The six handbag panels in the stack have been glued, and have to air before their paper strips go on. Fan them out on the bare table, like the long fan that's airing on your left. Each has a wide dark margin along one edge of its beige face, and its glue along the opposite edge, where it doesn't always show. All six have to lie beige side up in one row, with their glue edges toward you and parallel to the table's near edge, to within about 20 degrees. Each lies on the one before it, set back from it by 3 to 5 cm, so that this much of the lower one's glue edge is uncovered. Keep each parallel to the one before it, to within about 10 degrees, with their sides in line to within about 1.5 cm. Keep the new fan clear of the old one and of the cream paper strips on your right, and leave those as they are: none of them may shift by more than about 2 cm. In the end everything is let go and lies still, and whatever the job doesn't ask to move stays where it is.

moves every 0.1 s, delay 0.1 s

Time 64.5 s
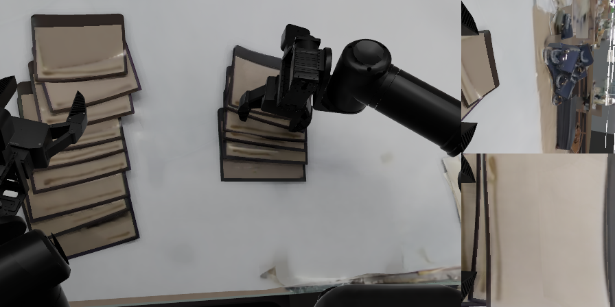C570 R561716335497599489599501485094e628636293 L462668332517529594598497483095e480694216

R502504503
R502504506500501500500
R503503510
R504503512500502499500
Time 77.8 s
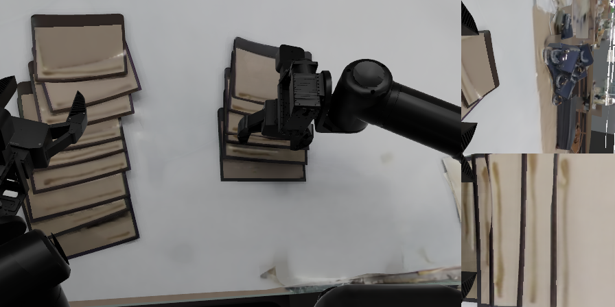C570 R561715323499599489600500494095e634635292 L462668332517529594598497483095e480694216

hold
hold
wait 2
R501505499500498500500
R503511499500497500500
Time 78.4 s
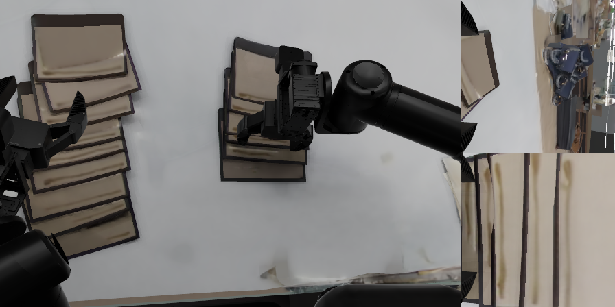C570 R561715323499599489600500496095e634635292 L462668332517529594598497483095e480694216

R502511499
R501509498500498500500
R500507498
R500505499
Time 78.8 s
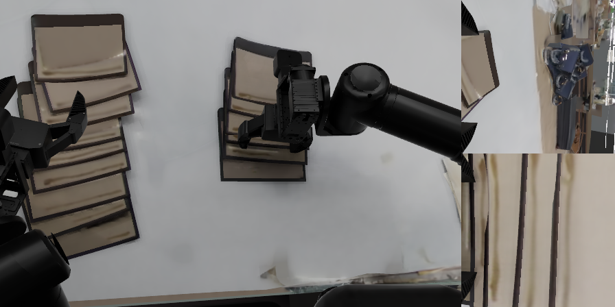C570 R562718323500599490600500498095e634636292 L462668332517529594598497483095e480694216

R499503500
R499502503
R499502506
R499501510
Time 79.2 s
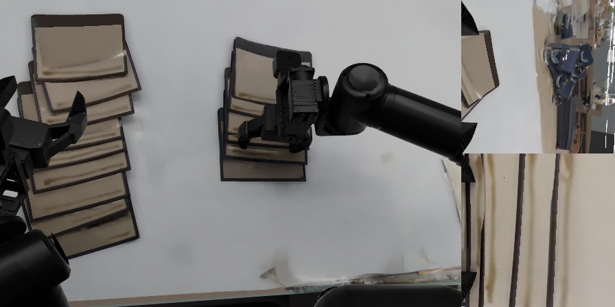C570 R562719323500599490600500498095e633636292 L462668332517529594598497483095e480694216

R499500513
R499500509
R500500511
R499500513
